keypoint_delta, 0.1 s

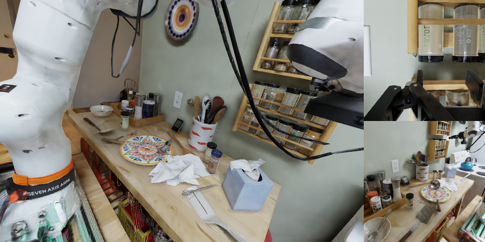R 481 10 463, 61 25 75, -78 0 63, 60. Camera 465, 7 37 93, 98 -18 0

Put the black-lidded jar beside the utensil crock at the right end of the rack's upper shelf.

R504502500496500502503500497
